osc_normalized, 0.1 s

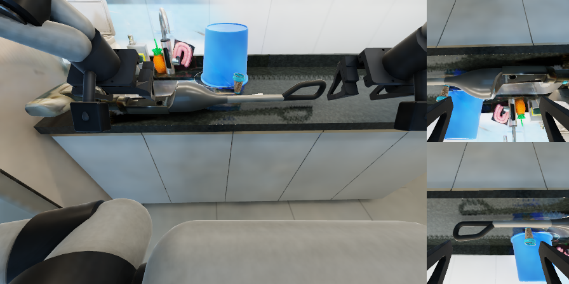R 375 -236 255, 50 -1 -86, 0 100 -1, 89. L 374 234 253, 50 -1 -87, 1 100 0, 89. Base. Camera 63 58 431, 70 0 -71, 0 -100 0

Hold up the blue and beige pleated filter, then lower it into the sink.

[0.000, 0.000, 0.000, 0.000, 0.000, 0.000, -0.98, 0.000, 0.000, 0.000, 0.000, 0.000, 0.000, -0.98, 0.029, -0.012, 0.000]
